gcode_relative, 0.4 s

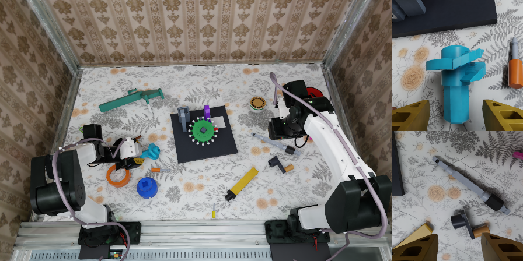R 284 -261 165, 26 4 -96, 11 -99 -1, 36. L 273 226 47, 31 -73 -61, -95 -22 -22, 44. Camera -161 0 965, 50 2 -87, 0 -100 -2

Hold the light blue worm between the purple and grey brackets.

T1 G91 G1 X0.0 Y0.0 Z0.0 A0.0 B0.0 C0.0 S36.9
T2 G91 G1 X3.2 Y-6.8 Z-5.6 A0.0 B0.0 C0.0 S42.7
